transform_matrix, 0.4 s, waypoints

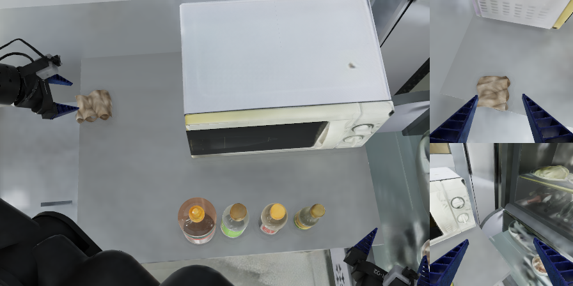R 441 -220 243, 96 15 -24, 16 -99 4, 103. L 247 573 154, 58 -33 -74, -49 -87 0, 70. Camera 138 9 1124, 24 21 -95, 66 -76 0
right matrix: 0.229 0.161 0.960 0.441 0.079 -0.986 0.146 -0.220 0.970 0.042 -0.238 0.243; gripper: 0.103
left matrix: 0.646 -0.494 0.582 0.247 -0.364 -0.869 -0.334 0.573 0.671 0.004 -0.742 0.154; gripper: 0.070

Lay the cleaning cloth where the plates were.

done
